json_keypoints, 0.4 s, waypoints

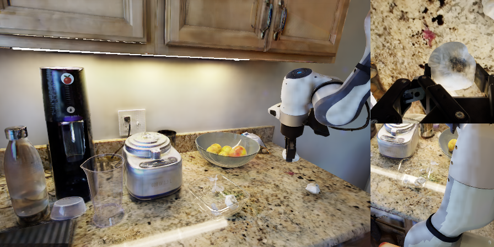R 568 -17 123, 18 -35 -92, -68 62 -38, 58. Camera 65 670 465, 87 -40 -30, -40 -91 5
{"arm": {"points": [546.3, 25.0, 233.0, 594.7, -41.6, 137.4, 541.6, 6.8, 108.3]}}

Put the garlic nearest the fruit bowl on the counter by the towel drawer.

{"arm": {"points": [539.2, -4.1, 177.9, 577.0, -56.4, 74.9, 550.9, -33.0, 60.5]}}
